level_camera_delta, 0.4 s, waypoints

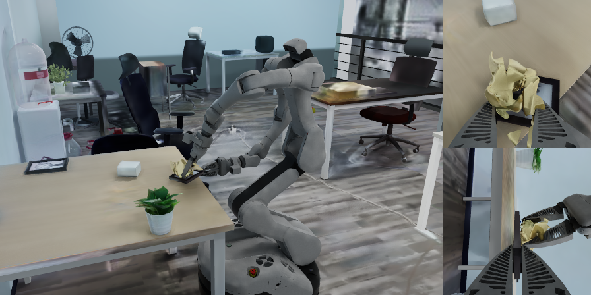R -112 839 1919, -85 0 -52, 0 -100 0, 15. L -174 809 1853, -41 90 15, 35 0 94, 80. Base. Camera 846, 0 34 94, 100 0 0

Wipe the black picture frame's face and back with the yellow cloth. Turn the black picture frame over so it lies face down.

R500500500500500500485 L514501524499501500497 B500500500
